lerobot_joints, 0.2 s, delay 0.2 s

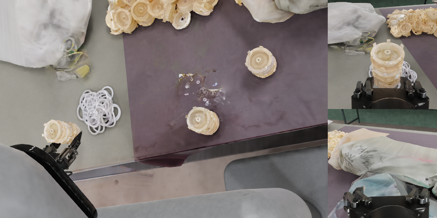R joints -132 53 109 122 50 -34 -52, 293 -454 224, 75 29 -59, 35 -94 -2, 88. L joints 140 -44 -82 -114 -55 8 25, 312 479 73, 80 -19 -57, -23 -97 0, 56. Camera 79 -221 848, 26 44 -86, -12 -87 -48
{"right_j1.pos": -131.8, "right_j2.pos": 53.1, "right_j3.pos": 109.0, "right_j4.pos": 122.0, "right_j5.pos": 50.0, "right_j6.pos": -33.8, "right_j7.pos": -51.7, "right_grip.pos": 100, "left_j1.pos": 139.6, "left_j2.pos": -44.3, "left_j3.pos": -82.0, "left_j4.pos": -114.1, "left_j5.pos": -54.9, "left_j6.pos": 7.9, "left_j7.pos": 24.7, "left_grip.pos": 64}

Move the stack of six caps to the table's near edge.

{"right_j1.pos": -131.8, "right_j2.pos": 53.1, "right_j3.pos": 109.0, "right_j4.pos": 122.0, "right_j5.pos": 50.0, "right_j6.pos": -33.8, "right_j7.pos": -51.7, "right_grip.pos": 100, "left_j1.pos": 139.2, "left_j2.pos": -44.7, "left_j3.pos": -80.9, "left_j4.pos": -110.7, "left_j5.pos": -54.8, "left_j6.pos": 6.0, "left_j7.pos": 25.6, "left_grip.pos": 60}
